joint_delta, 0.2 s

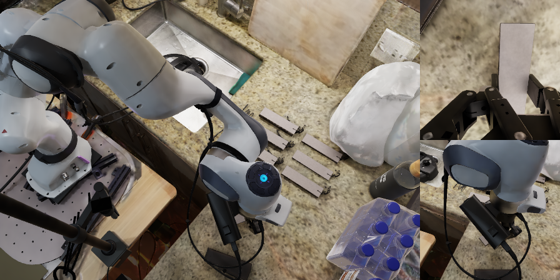R joints -47 28 -30 -112 21 134 -53, 595 157 194, 0 0 -100, -82 57 0, 34. Camera 627 -63 1157, -24 33 -91, 81 59 0

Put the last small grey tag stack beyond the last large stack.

R501498500494500503502466
